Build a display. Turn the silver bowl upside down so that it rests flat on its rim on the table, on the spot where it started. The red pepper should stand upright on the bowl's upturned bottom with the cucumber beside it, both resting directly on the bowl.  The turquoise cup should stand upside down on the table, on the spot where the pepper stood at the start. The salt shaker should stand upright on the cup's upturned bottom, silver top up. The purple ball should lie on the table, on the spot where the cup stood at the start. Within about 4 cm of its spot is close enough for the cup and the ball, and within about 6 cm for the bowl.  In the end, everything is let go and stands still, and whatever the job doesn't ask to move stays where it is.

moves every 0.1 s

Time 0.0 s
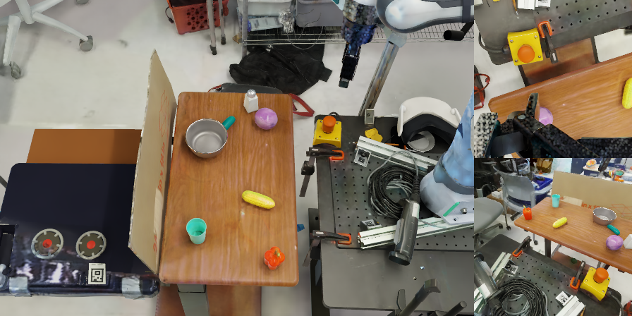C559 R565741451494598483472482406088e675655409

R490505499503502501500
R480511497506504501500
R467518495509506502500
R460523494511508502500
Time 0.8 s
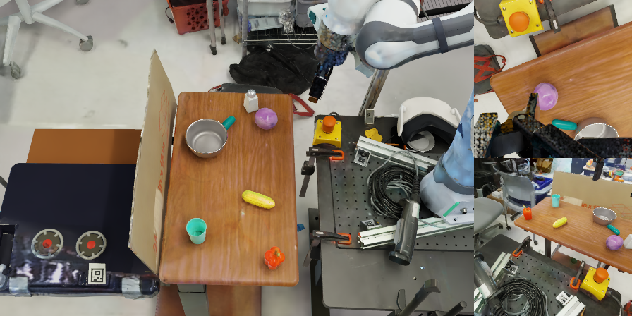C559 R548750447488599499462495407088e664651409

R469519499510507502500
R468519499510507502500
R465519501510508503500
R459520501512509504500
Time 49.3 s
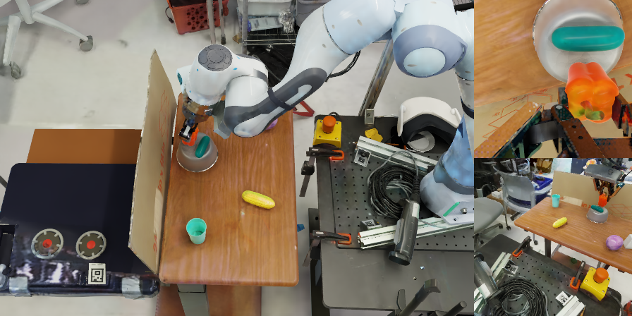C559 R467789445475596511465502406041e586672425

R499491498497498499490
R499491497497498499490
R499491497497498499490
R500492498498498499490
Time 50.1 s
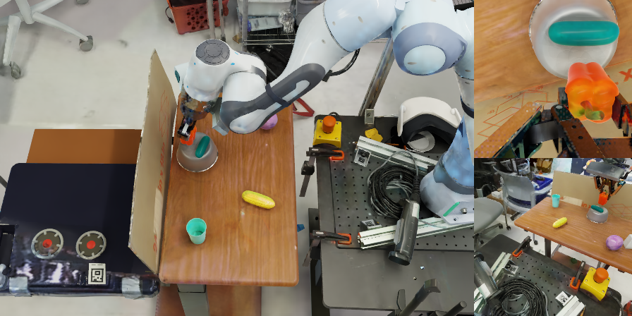C559 R466788444475597508467500406041e587672426

R503498500
R502498500
R502499500
R502499499
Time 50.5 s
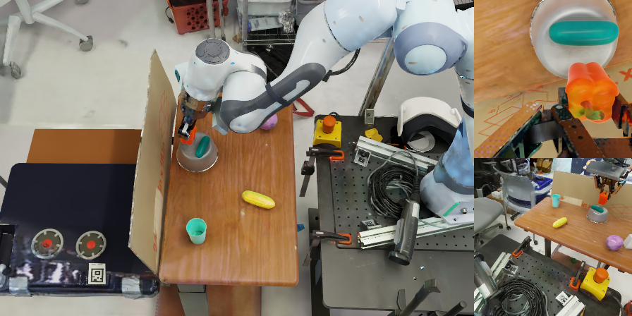C559 R467787444476597508467500406041e587672426

R502500499
R502501499
R502501499
R502501499
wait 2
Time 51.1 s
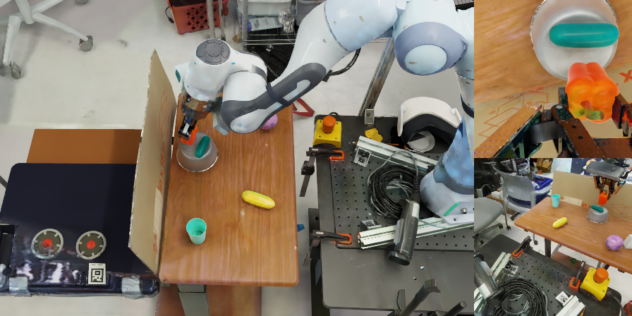C559 R467787444476597508467500406041e587672426

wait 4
R499503501
R498506502
R498506502
R496508503
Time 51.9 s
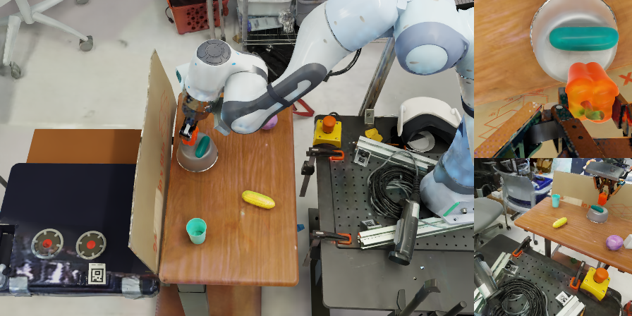C559 R468788444476597508467500406041e587671425

R495510504
R494511504
R493513505
R492514505
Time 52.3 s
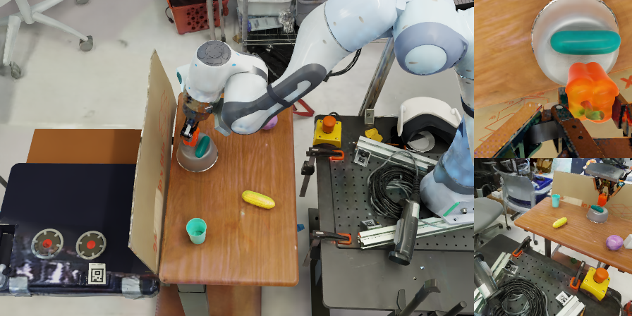C559 R468789444477597508467500406041e587672426

R491513505
R490514505
R490515505
R489513504
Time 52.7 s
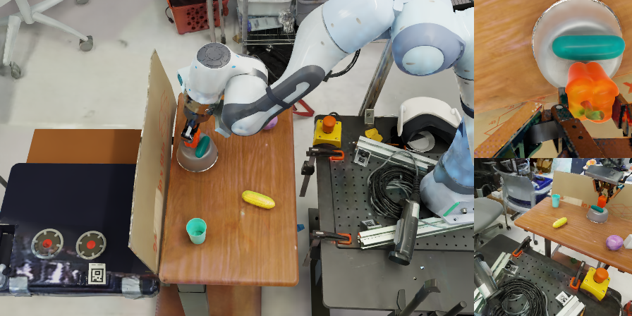C559 R469791444478597508467500406041e586672426

R489514504
R489514504
R489512504
R489513504
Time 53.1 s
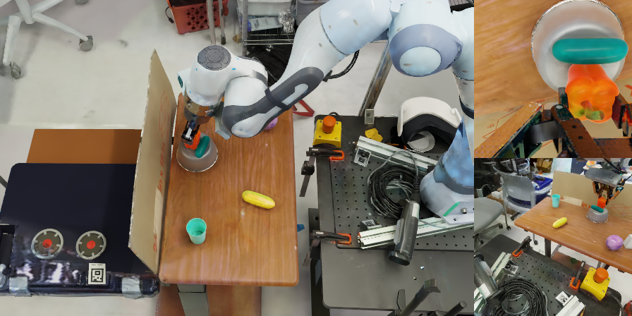C559 R469793444478597508467500406041e585673426

R490515504
R500500500500500500490
hold
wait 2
R500500500500500501517
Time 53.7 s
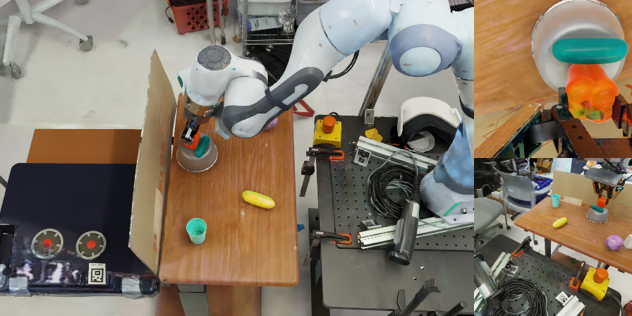C559 R469793445477597508467500406041e585673426

R500500500501500502517
R503489499501500502517
R504478498501500502510
R507467495501504502500
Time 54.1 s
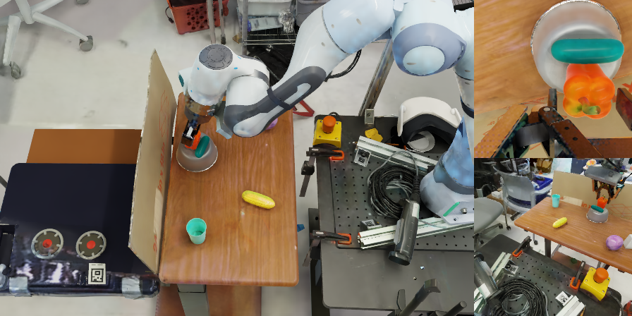C559 R469790444476597508467500406058e587672425

R510461492502508502500
R512471478503512501511
R513484465503514501512
R512495459504514500509
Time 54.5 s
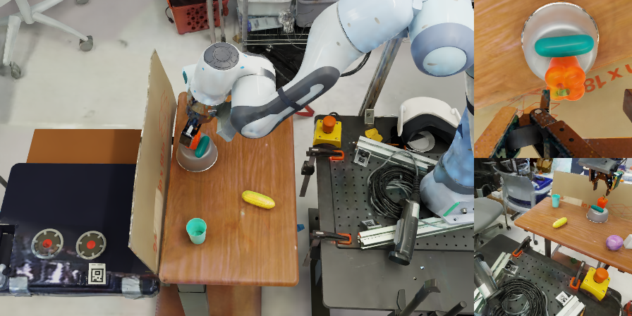C559 R471781436475596511458500409069e592666420

R511504457505514501500
R509507460506514501500
R507508461506515501500
R506507461506515502500
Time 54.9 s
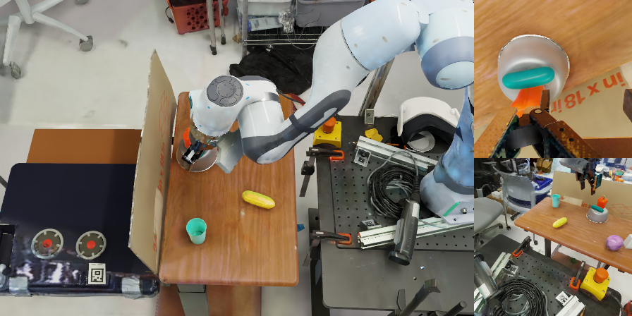C559 R473783423476596517448502415069e593665413

R505506461506515503500
R504507461506515503500
R503507461506515503500
R502508461506516503500
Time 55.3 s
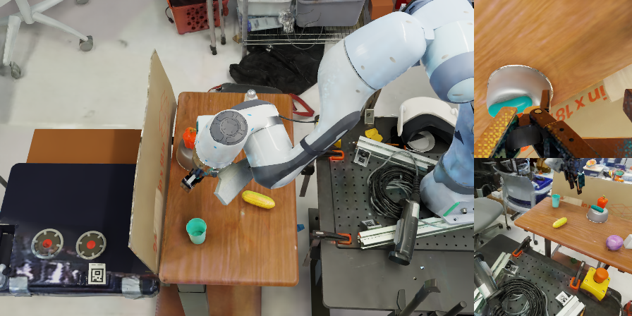C559 R476785407477594524434503425069e593665405

R500509460507516504500
R497510460507515505500
R494511459507515505500
R491512459507515505500
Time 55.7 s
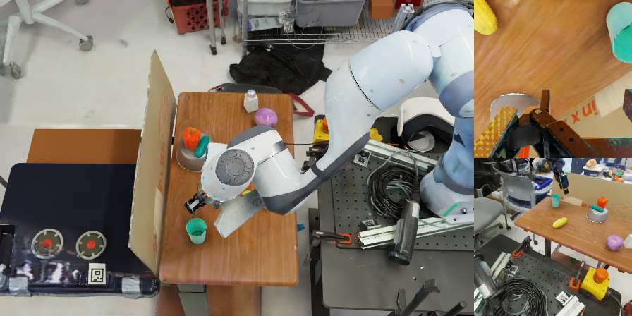C559 R480787393478593530424503436069e593666398

R490512459507514505500
R488512461507512505500
R487511466507510505500
R486509479506507504500
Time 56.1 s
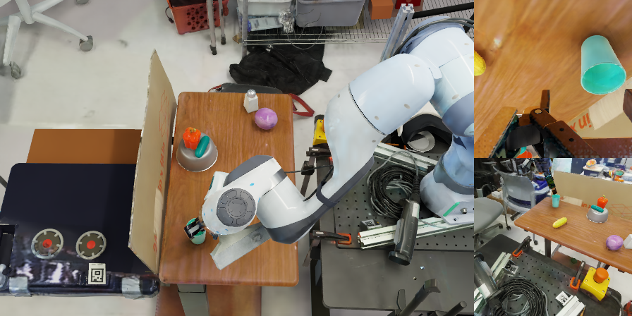C559 R481789379479591535417502445069e592669391

R485509484506507505500
R485509488506507505500
R486509488507508505500
R487509487506507504500
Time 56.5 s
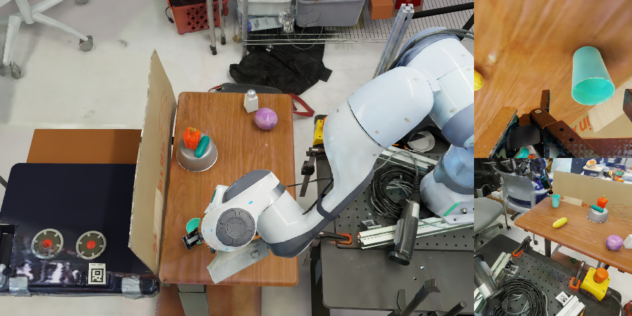C559 R481791375479590539413501451069e590671387

R487508489506506504500
R485509495505504504500
R485511501505503503500
R484512505505503503500
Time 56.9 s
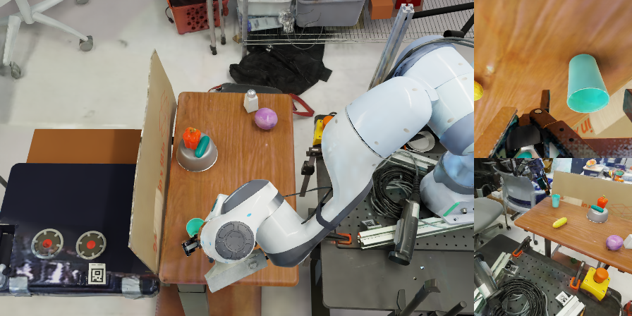C559 R481792373480589541411501455069e589674385

R485513506505503503500
R485512505505502503500
R486509502504501503500
R487506500504500502500
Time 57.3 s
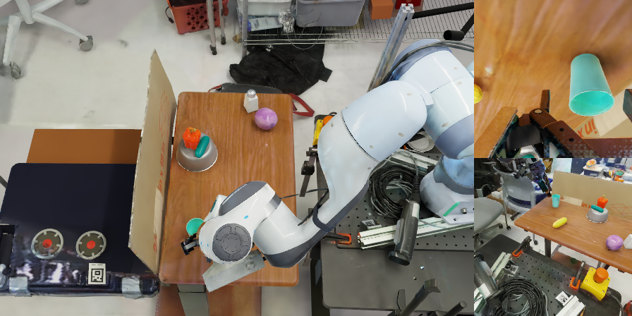C559 R480795374480588542410501457069e588675384

R487504500504500502500
R487504500503500502500
R488504500504500502500
R490504500503500502500
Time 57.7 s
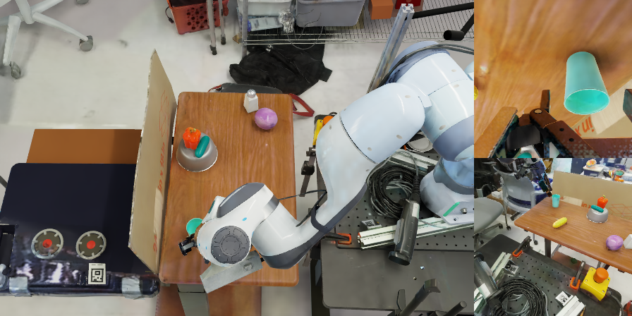C559 R479795374479588543410500457069e587676384

R493504500
R496502500
hold
hold
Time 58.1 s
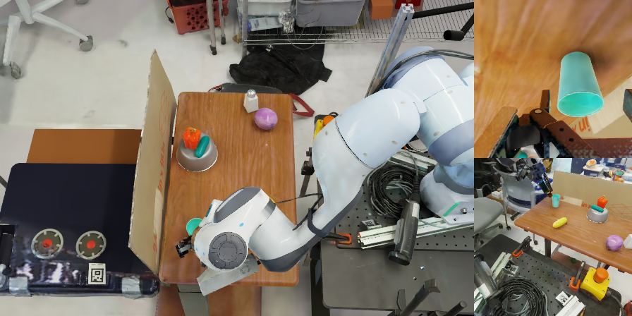C559 R477796374478587545410500457069e586678383

R501498500
R502498500
R503499500
R503499500
R503499500
R503499501
R503499501
R503499501
R503499501
R503499501
R503499501
R502499500
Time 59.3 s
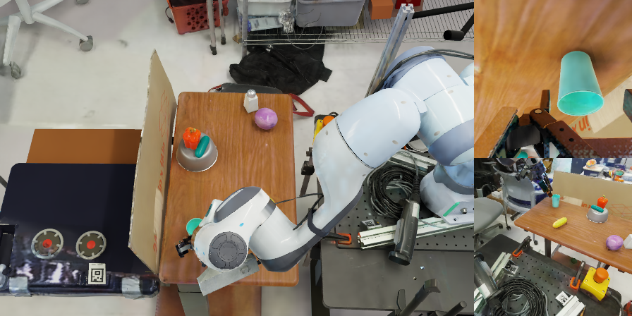C559 R477796374478586545410500457069e586678383

hold
hold
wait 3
R496510505
R493518511
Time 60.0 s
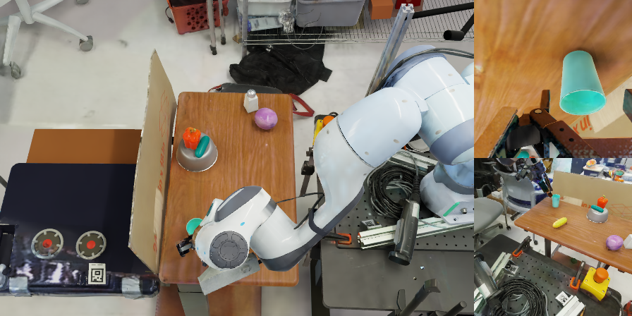C559 R477796374479587545410500457069e586677383

R492518511
R489523511
R487525508
R486525507
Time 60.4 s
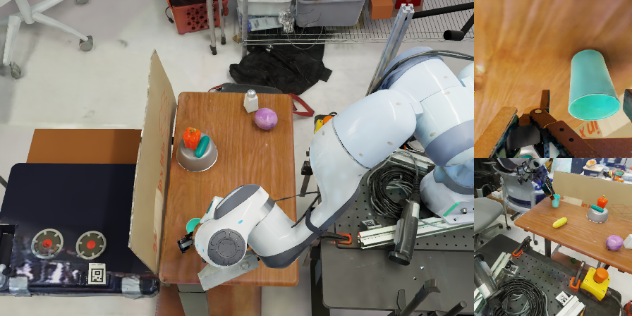C559 R478800378480586547409502458069e585679383

R486524506
R486520504
R486517503
R485516502
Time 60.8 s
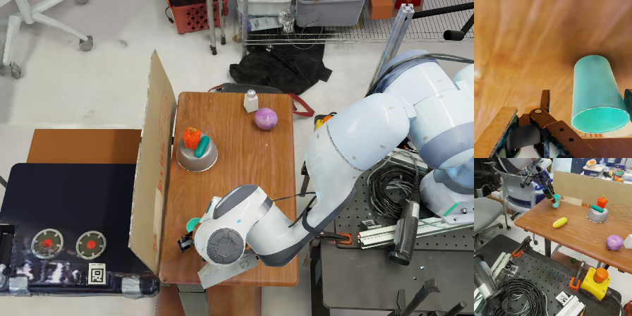C559 R477804380481586546409502458069e583681383

R485515502
R484516502
R484515502
R485513501
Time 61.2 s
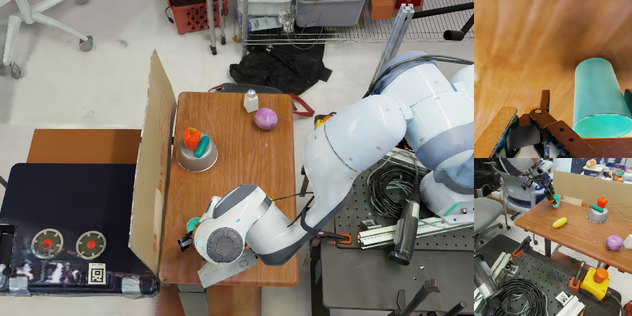C559 R477806382481586546409502458069e583682383

R485511499
R485509498
R485508498
R485508498499499502460
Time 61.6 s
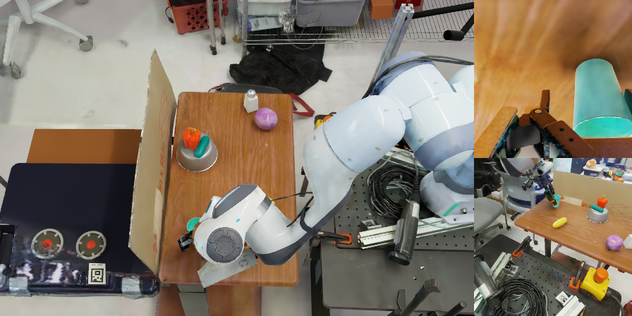C559 R477806382480586546409502458068e582682383

R485508498499499502460
R487508498499499502460
R491506499499499501460
R495505499499499501460
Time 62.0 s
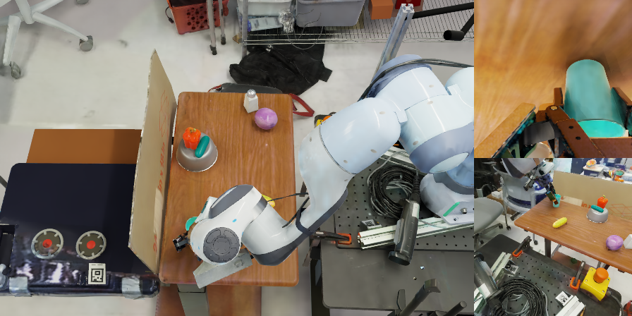C559 R473807382478586546410500457048e581684383

R499505499499500500460
R501505499499500500460
R502505498
R503505498
R503505498
R503505498
R503505498
R503505498
R503505498
R503505498
R503505498
R503505498
R503505498
R503505498
R504498498497500498490
R505492497494500497490
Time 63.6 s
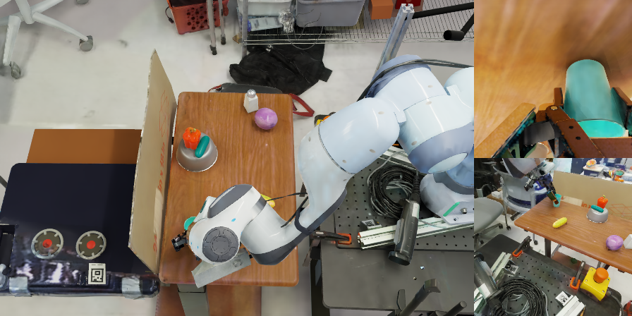C559 R473807382478586545410499457048e580684384

R509490496487500493490
R513489495480500489490
R520488493476499487490
R525488492474499486490
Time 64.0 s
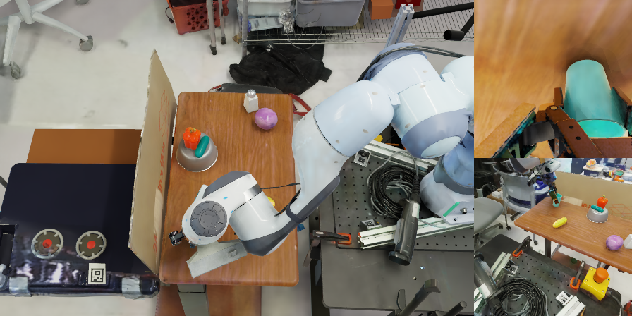C559 R473807381485594530409499458048e579682391

R534488490474498486490
R542489488474498487490
R550490486474498487490
R556490485474497487490
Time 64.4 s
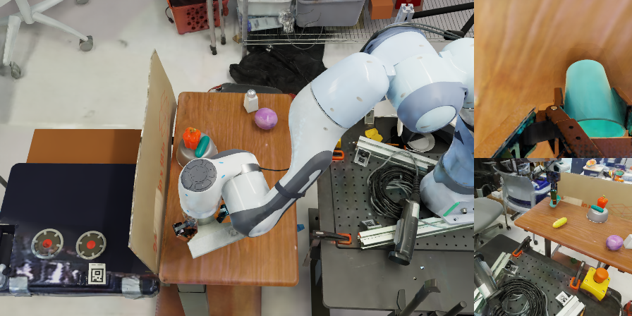C559 R479806379497600505409499459048e579679401

R555491486474497487490
R553491487475497487490
R550491489475497487490
R550491489475497486490
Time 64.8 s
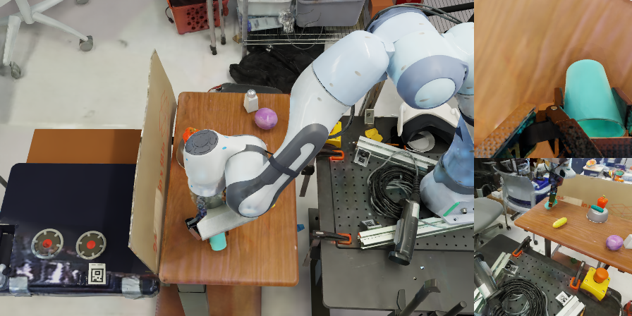C559 R488807377507598480409498459048e581676411

R554491487475497485490
R558491485475497485490
R556491484474497486490
R552491484475497487490
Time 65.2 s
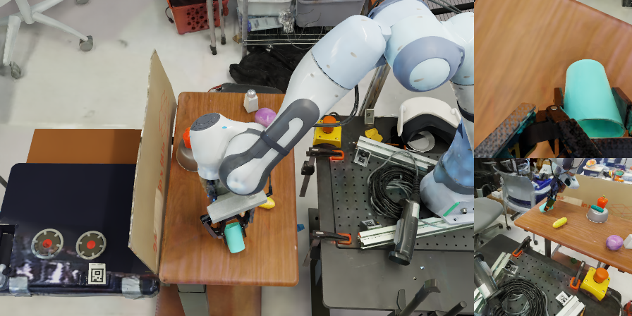C559 R500807375518589458409499459048e581676419

R542490486480497490490
R536491486481497490490
R532491485481497490490
R528490485482497491490
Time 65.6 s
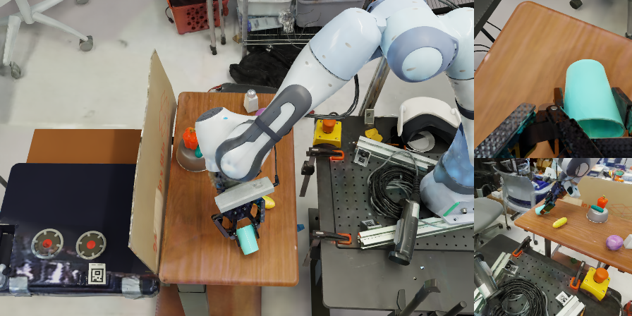C559 R508808373526579444409500459048e581678425

R524491487479498490490
R521491487476498489490
R515490488480498491490
R509493489484498494490
